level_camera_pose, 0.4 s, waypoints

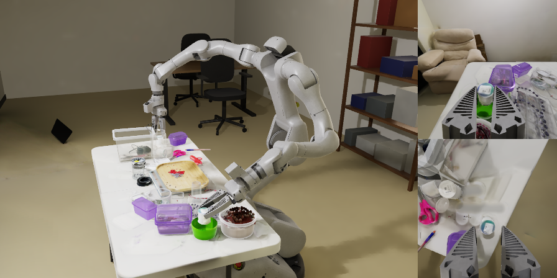R -308 785 2269, 0 100 0, -71 0 70, 73. L -13 758 1281, -81 50 -29, -34 0 94, 48. Camera 856, 0 34 94, 100 0 0
R423696817500600500429500570073 L497689570419550471466500594048

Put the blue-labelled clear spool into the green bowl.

R424697817500600500429500570074 L496692570419550471466500594042
